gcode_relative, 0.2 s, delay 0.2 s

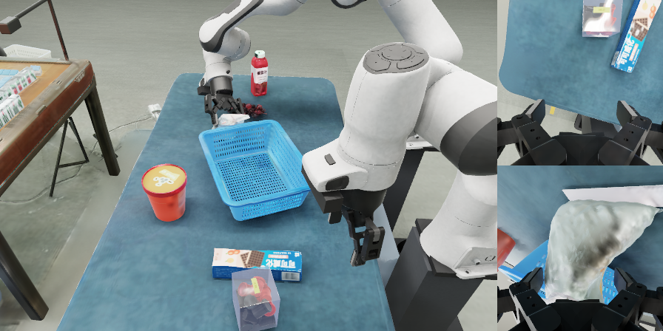R 611 -153 77, -21 74 -64, -72 -56 -40, 85. L 333 458 264, 0 0 -100, 30 -96 0, 85. Camera 474 871 765, 5 -76 -64, -100 -7 1

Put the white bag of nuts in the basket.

T1 G91 G1 X0.0 Y0.0 Z0.0 A0.0 B0.0 C0.0 S70.3
